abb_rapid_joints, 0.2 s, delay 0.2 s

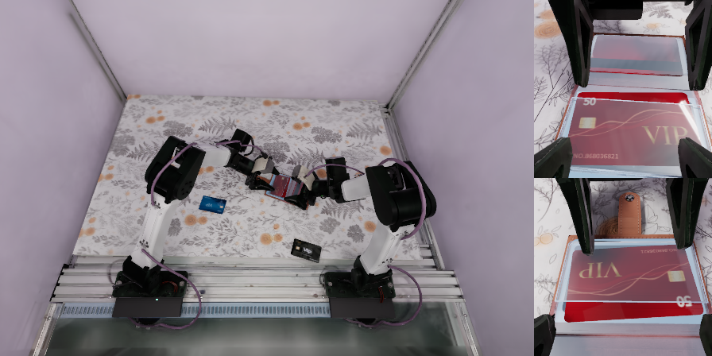R joints 12 107 37 17 -46 -43, 320 -118 18, 27 78 -56, 94 -34 -2, 88. L joints -29 136 86 -15 61 63, 349 -55 21, -24 -87 -43, -96 27 -1, 66. Camera -110 4 850, 49 -4 -87, 0 -100 4
T_ROB_R: MoveAbsJ [12.0,107.2,36.6,17.3,-45.9,-43.0], vmax, fine, tool0;
T_ROB_R: g_MoveTo 88.1;
T_ROB_L: MoveAbsJ [-29.1,136.4,85.9,-14.5,61.3,62.5], vmax, fine, tool0;
T_ROB_L: g_MoveTo 65.7;

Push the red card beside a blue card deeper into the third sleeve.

T_ROB_R: MoveAbsJ [11.7,108.3,36.3,21.4,-49.0,-42.7], vmax, fine, tool0;
T_ROB_R: g_MoveTo 87.5;
T_ROB_L: MoveAbsJ [-29.2,136.6,85.5,-15.1,58.9,62.5], vmax, fine, tool0;
T_ROB_L: g_MoveTo 65.2;
